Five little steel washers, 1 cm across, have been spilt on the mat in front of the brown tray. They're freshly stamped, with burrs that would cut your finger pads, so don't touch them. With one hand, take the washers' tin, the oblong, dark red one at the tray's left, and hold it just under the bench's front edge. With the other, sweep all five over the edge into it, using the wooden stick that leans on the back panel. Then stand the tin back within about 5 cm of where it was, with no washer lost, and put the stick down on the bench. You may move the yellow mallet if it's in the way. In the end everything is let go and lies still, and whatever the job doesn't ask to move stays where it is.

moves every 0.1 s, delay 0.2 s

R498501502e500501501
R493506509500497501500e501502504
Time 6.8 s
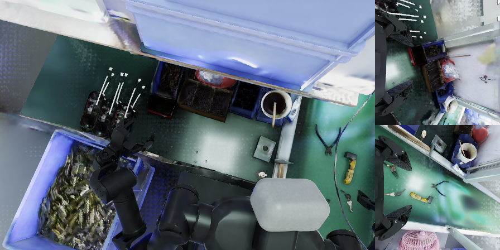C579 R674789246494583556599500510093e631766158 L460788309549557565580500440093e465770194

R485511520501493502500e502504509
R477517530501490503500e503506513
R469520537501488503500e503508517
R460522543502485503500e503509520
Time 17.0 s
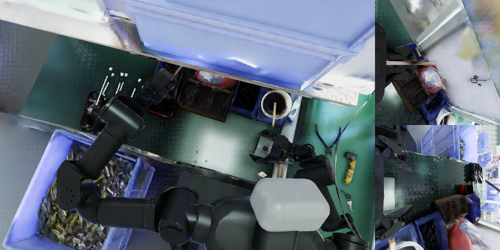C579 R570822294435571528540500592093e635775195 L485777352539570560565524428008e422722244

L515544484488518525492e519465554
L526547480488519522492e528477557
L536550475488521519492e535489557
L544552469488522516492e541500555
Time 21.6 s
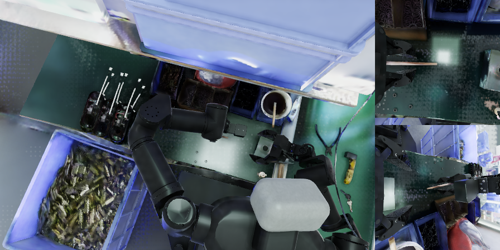C579 R570822294435571528540500592093e635775195 L532842307509600498477500403034e464728293

L460461491498499489500
L472479493498499494500
L490494497
L501499498
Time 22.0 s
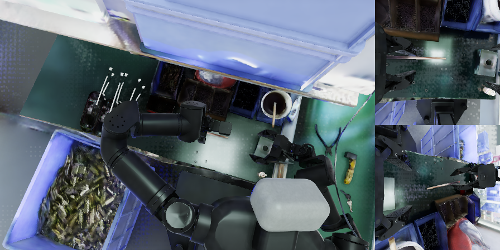C579 R570822294435571528540500592093e635775195 L518826304521598495478499402041e444717283

hold
hold
L497501501500498499500e497499497
L489502508500492498500e491497492
L477504518500483496500e485494486
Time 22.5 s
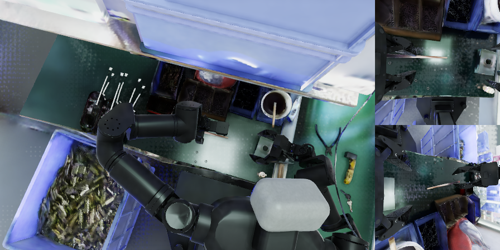C579 R570822294435571528540500592093e635775195 L519825303523597494478499402041e440716280

L466505530501474494500e479492479
L455505539502467493500e476492472
L446503547503461491500e474494467
L436500552505455490500e474497462
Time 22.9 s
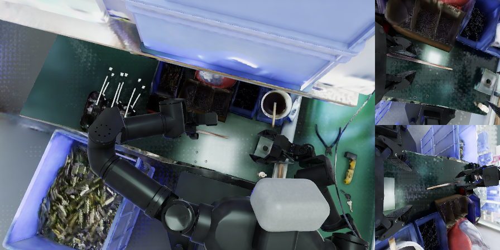C579 R570822294435571528540500592093e635775195 L510827312531595502506500400041e435714274

L425499553507452490500e476501460
L417500547508453491500e480504461
L413502537507455493500e485506464
L419503525505461495500e489508470
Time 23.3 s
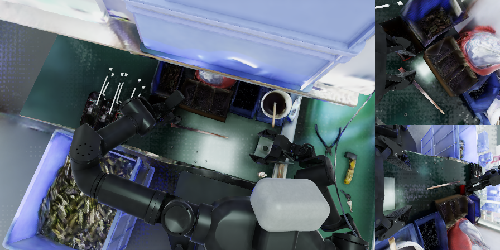C579 R570822294435571528540500592093e635775195 L484826333535588532566502425041e425714259

L436504514503470497500e493510476
L461504506502482498500e496507485
L485501502501493499500e499503494
L496500500
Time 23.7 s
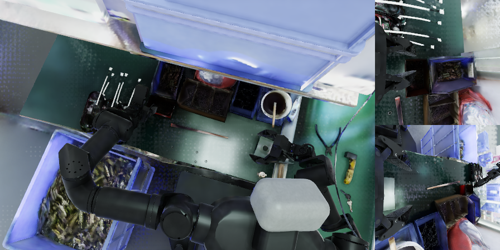C579 R570822294435571528540500592093e635775195 L454827342518583553595500468041e421716248

hold
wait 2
R492503503501499501500e500500505
R474508509501495502500e501499521
R458516515500490502500e502496541
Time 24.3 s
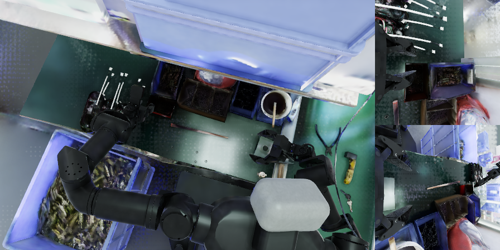C579 R569822294435571528540500592093e635775197 L453827342517583553595500470041e421717247

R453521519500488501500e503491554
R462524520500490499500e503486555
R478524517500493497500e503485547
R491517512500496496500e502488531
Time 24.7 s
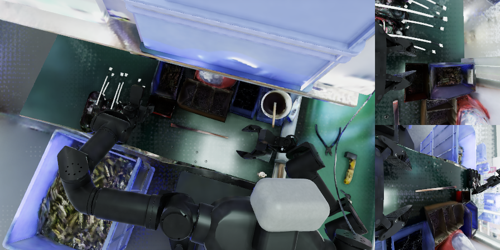C579 R552830301430569519527501596093e636772212 L453827342517583553595500470041e421717247

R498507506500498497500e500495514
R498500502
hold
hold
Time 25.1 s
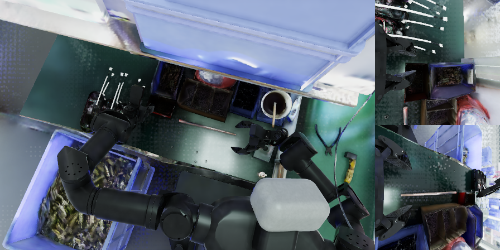C579 R550834304432571517523500597093e637769222 L453827342517583553595500470041e421717247

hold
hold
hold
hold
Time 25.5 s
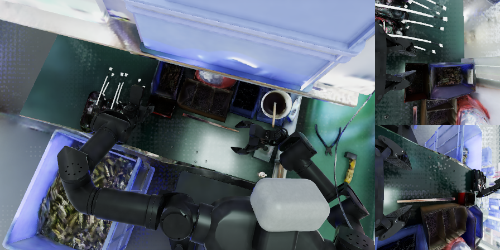C579 R549834304432571517523500597093e637769222 L453827342517583553595500470041e421717247

R504502505499501497460 L500505502500500500490
R507504509498502493460 L501509504500500500490
R504501508499501495460 L501507502500501501493
R503500506499501495460 L501507501
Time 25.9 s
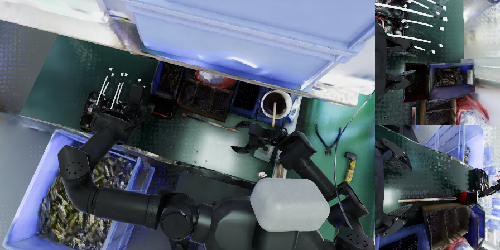C579 R551836305436575516525500597075e636769224 L453828343517583554595500470035e421716249

R507503507498502493465 L501508503
R504500508499501495475 L501509502
R504501508499501495486 L500508501499500500500
R505503506499502494494 L500507501
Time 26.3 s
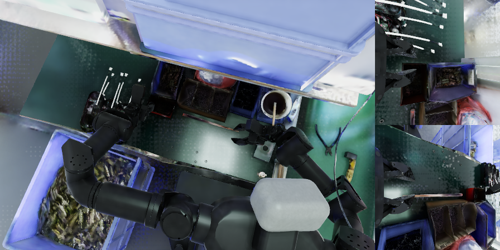C579 R553836308441579516527500596034e634768228 L454831344517583554595500470033e423716253

R503501506499501495500 L501507502
R503500506499501496500 L501507501
R503501506499501497500 L501506501
R502503504500501497500 L501505501
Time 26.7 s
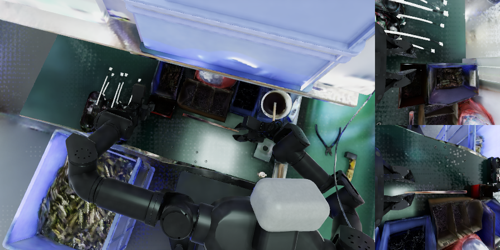C579 R555837311449584515529500596027e632766232 L454833345517583553595500470033e424715257

R503504503 L501505501500500500500
R502503503499500498500 L501505500
R503502504499501498500 L501505500
R501501504500501498500 L500504501
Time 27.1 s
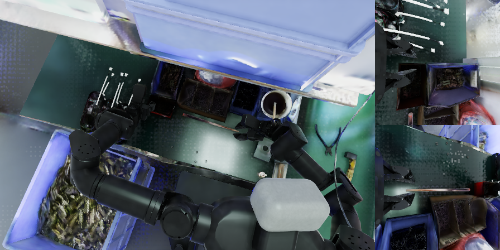C579 R556839312452586515530500595027e631766234 L454835346517583553596500470033e425715259

R501501502 L500503501
R500502501 L501502500
R501503501 L501502500
R500503501e502497504 L501503501
